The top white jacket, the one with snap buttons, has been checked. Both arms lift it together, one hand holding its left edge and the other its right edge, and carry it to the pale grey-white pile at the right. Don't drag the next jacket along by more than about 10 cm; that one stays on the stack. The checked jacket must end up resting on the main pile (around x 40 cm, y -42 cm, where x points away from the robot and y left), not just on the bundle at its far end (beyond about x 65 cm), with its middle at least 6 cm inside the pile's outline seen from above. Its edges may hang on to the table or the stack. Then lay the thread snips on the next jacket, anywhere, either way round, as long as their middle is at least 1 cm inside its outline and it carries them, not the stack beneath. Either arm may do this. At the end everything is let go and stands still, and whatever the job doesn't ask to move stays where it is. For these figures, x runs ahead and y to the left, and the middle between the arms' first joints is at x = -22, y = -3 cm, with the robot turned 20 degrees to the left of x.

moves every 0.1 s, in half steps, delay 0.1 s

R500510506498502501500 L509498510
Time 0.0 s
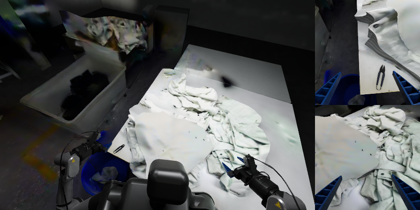C551 R614702311478559578596498529101e611698208 L414733356540558571588498452101e392724253

R502518514496506501500 L517496518498502499500
R501538527492510500490e496470493 L539492537494506500491e471452531
R502554537488514501490e501462496 L552488552493508498491e465436547
R502576543482518503482 L567488562489510499486
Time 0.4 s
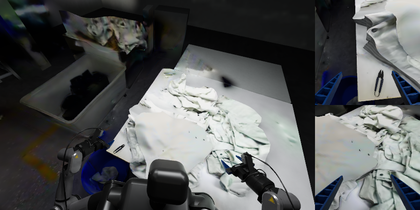C551 R615706315482561577597499523095e612695208 L420732361542559569587496451095e389719258

R500582552482520503487 L574486573489510499491
R499586554482520503482 L580480578489512499486
R498588552480520503488 L578482578489510499490
R498588552480520503482 L578480580489510499485
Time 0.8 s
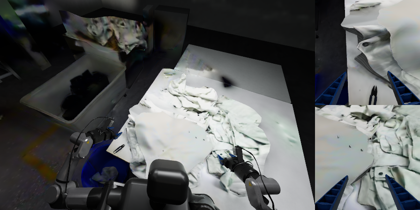C551 R617724328494570571600504504070e617685215 L437729378548564560583489445076e386705279

R496586553480520501488 L580480579489512499490
R496588553480518501483 L581474581491510498486
R498588552482518503488 L583474581491510496491
R500578546484518502485 L576476570491510496488
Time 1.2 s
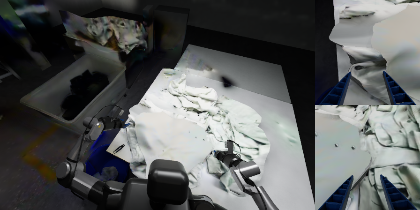C551 R617738338502577564599506489051e623676229 L450726392552568552579484441060e393699299

R499568540485514500491 L569478562493510496492
R500548529490510501492 L548484545495506497493
R501534518492506500500 L533490528
R502516508 L514494513e512482513
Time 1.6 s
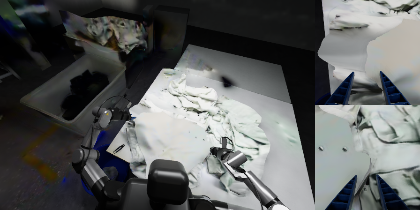C551 R617750346508582556598506478037e626672245 L462723403556569546576479438049e405698315

R501506502 L505498505e501484502
L496500501
hold
hold
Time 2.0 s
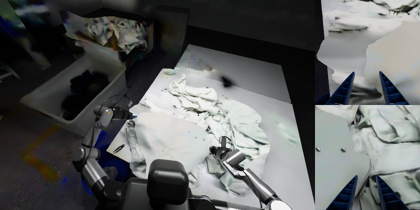C551 R617750346508583556598505478037e626672248 L463722404556569545576479438049e406696316

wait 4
R500512506 L508510506
R499524513 L515520510500502500500
R499536517 L523530516
R498542521 L526532520
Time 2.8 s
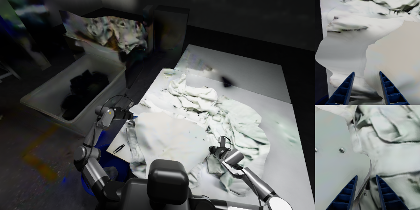C551 R617755349508583556597505478037e627671251 L465726406557569545575479437049e407697317

R498534515 L523524514
R500520508 L515516508
R502512508 L508510508e505492505
R502512508 L508512506e503492503
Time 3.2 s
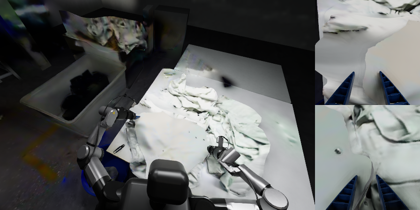C551 R617759351508583556597505478037e626671256 L469729408557569545575479437048e410699319

R502512506 L505512503
R501510504 L503510503
R501508504498500501464 L502508501498502501460
R501508502498500501464 L502508499498502501460
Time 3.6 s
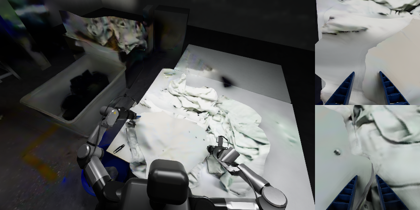C551 R616760352507583556598507479024e626671257 L470729409557568545575479437035e410698320

R510508499499502498477 L498508499499500502465
R503506497500502500487e500500508 L496510499499498502485
R501504496498500499488 L494510502499498502491
R500502494498500499488 L494508502499500502491
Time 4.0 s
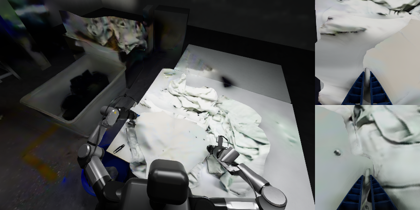C551 R617760352508583556597506478013e626671258 L470730409557569545575479437010e411698320

R500504494 L496506501501500502491
R501504496 L496506499
R501504496 L496506499
R501504496 L496506499
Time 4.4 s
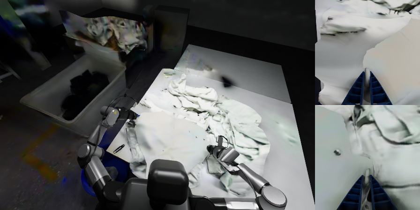C551 R617760352508583556597505478013e626671258 L470730409557569545574480436010e411698320

R501504496 L496506499
R501504496 L496506499
R501504496 L496506499
R501502496 L496506499
R501502496 L496506499
R501504496 L496506499
R501504496 L496506499
R501502496 L496506499
R501502496 L496506499
R501502498 L496506499
R501502498 L496506499
R501502498 L496506499
R501492498 L496500499
R501482498501500498490 L496494499
R500458500 L499482496
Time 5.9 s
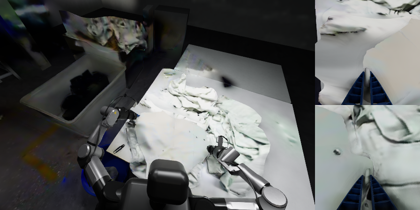C551 R617759351508583555597505478013e626671256 L470729409557569545574480436010e411698320

R501438504505500495490 L499470496
R500416508509500493492 L503456497504500499491
R499402511512498490492 L507446496506500498491
R499394513512498490492 L510442493
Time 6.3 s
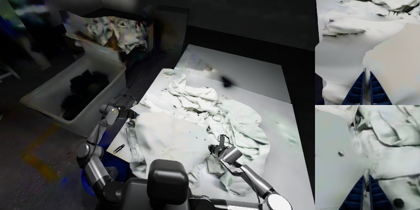C551 R617749349512583555597501477008e626671252 L470725408556569545575480437010e410695320

R501396512510500493492 L512440492505502496491
R512396507512500492493 L522440490507502496491
R525396499514500490493 L531440485508502498492
R542400488513502488493 L547438476508504498492e497468497
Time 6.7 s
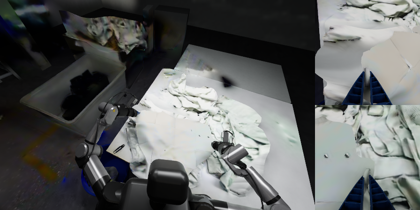C551 R619729348517579559597496478008e626672245 L474714405558567547574481436009e410691320

R553402483513502488493 L557438472508502498492e497468497
R564402478514504490493 L567440465510502499492
R568402477514504490493 L571440464510504499492
R572404474513504488493 L569442464510504499492
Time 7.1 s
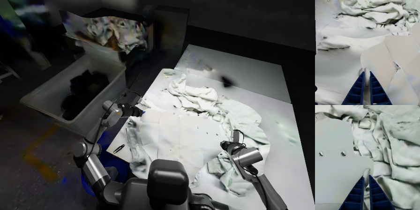C551 R630713342523575562597489477008e625675238 L486703399558564549574483435009e411686320

R574406473514506490493 L573444463510504497492
R581420469514506490493 L581454461508504498492
R587432468514506490493 L586462459508504498492
R597452461510508493493 L597476454508506498492
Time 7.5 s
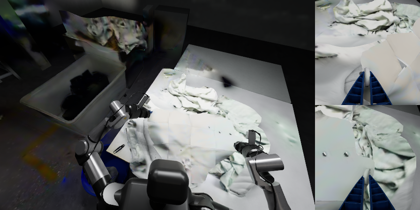C551 R643701336529570565595484474008e624677232 L499696393560562551573485433009e414683322

R605464458509508493493 L605486452506506498492
R612474456509508493493e488502470 L611494451504506499492
R612478456509508493493e489500474 L611496451505506496492
R617484451507510494493 L611498451505506496492
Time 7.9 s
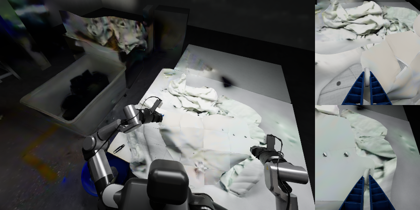C551 R663696328535566567594480471008e623679227 L520694384562559552571485431009e424681327

R616482453509510493493 L611498451505506496492
R614486456509510493493 L611500451504508499492
R611488459507510494493 L609506451504508499492
R604504471507510496493 L602518465503506497492
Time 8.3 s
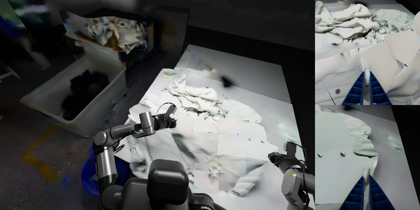C551 R689695317542563566591476465008e623680227 L544695374565557551568486428009e440681332

R597514483507510496493 L598530473503506497492
R590534496503510497493 L591546485501504498492
R587544505503510497493 L589556490499506498492e574552504
R578554512503510497493 L581566498498506499492e568562500
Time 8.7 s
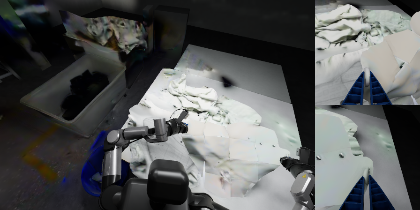C551 R705702315546561564588475460008e625680231 L561703371567554550566486426009e452684333

R574556513503510497493 L575568502497506497492
R562558522501508498494 L563566511497506497492
R553556527502508499494 L552568517
R542556532 L540566526
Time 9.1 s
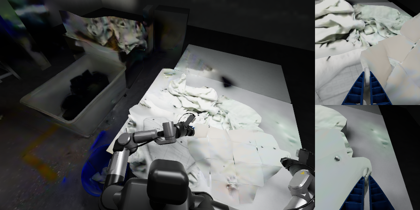C551 R718715318550561561586475455003e627680241 L575716374570554547563484424009e464694333

R532554533500504500500 L536564525496504499492
R521530523 L520536513
R500500500500500500500 L500500500500500500492
R500500500500500500500 L500500500500500500492
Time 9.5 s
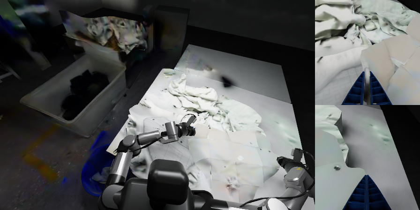C551 R722725322550562560585476454000e628681250 L579727378570555546563484424009e468699331

R506506498 L502504501
R505496505 L504502499
R502486508 L505496495
R504490505 L505496495
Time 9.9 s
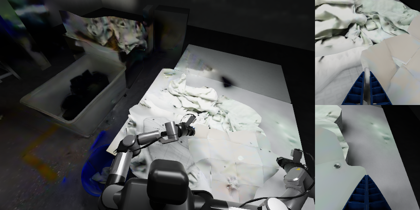C551 R722727321550563559585476454000e628680250 L579727379569556546563484424009e468699331

R504492505 L505494495
R502490506 L505494495
R501492504 L505496495
L505496496
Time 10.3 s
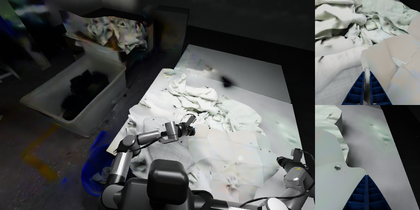C551 R723726322550562560585475454000e628680250 L579727379569556546563484424009e468699331

L503496497
hold
hold
hold
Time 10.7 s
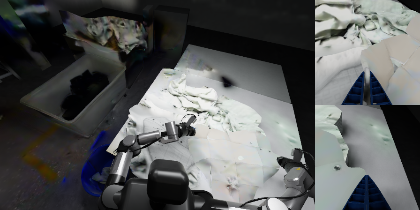C551 R723726321551562560585475454000e628680250 L579727378570555545563483424009e469699331

L503508503
L508516506
L513532511
L516542514
L513538511
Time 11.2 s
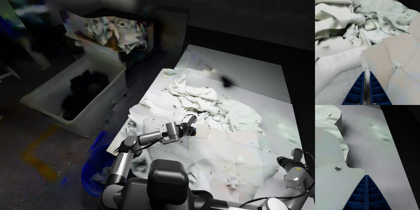C551 R723726321551562560585475454000e628680250 L582730380570555545562483424009e471700330

L510530507
L505516505e504494499
L501508502e501490502
L497502503
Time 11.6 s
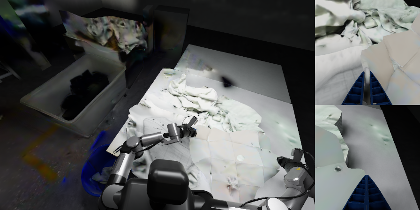C551 R723726321551562560585475454000e628680250 L584735381570555545562483424009e473701330

L497504503
L497502503
L499502502
hold
R500500500500500500540 L498502501500500500532
